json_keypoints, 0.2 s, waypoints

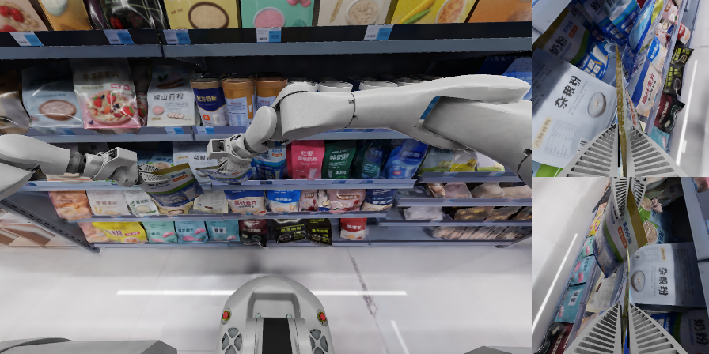R 516 213 259, 43 60 -67, 77 14 62, 6. L 525 452 201, 55 -45 -70, -83 -36 -42, 7. Base. Camera 56 23 618, 75 2 -66, 1 -100 -2
{"right": {"points": [464.1, 140.9, 339.7, 505.5, 211.5, 250.9, 525.7, 215.1, 267.1]}, "left": {"points": [458.3, 506.3, 285.0, 513.7, 447.5, 195.3, 535.8, 457.2, 206.5]}, "base": [0.0, 0.0, 0.000]}

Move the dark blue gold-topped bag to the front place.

{"right": {"points": [467.0, 141.0, 340.7, 511.2, 211.9, 254.1, 526.6, 214.7, 266.5]}, "left": {"points": [458.1, 506.2, 284.9, 516.5, 448.7, 196.7, 533.1, 456.1, 205.2]}}
